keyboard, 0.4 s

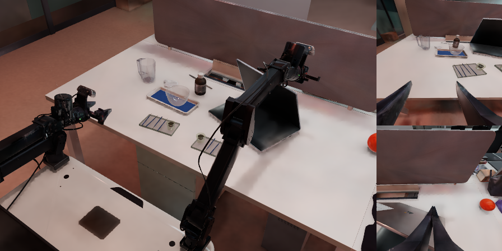R 408 669 1124, 53 46 71, 81 0 -59, 0. L -342 829 1134, 57 25 78, 81 -3 -58, 88. Camera 940, 0 63 78, 100 0 0

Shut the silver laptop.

R> a8 f49 s5 k7 j5
